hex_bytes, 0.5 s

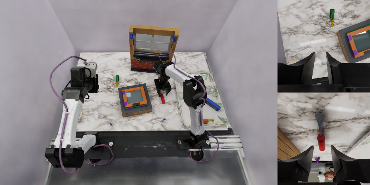R 176 906 506, 2 100 -3, 98 -2 18, 46. L -252 715 450, 10 67 74, 99 0 -14, 29. Camera 949, 0 87 50, 100 0 0

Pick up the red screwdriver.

80280389680080080076F800800800800800800A2E
